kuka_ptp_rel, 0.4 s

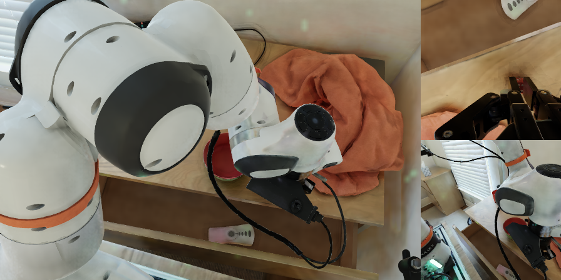R joints -4 21 -30 -145 37 161 -51, 344 -285 22, 1 0 -100, 28 96 0, 13. Camera 2 -202 957, 40 11 -91, 27 -96 0

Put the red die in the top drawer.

PTP_REL {A1 1.88, A2 -10.23, A3 -9.23, A4 -3.60, A5 -10.56, A6 -9.38, A7 -1.04}
GRIP(0.2)
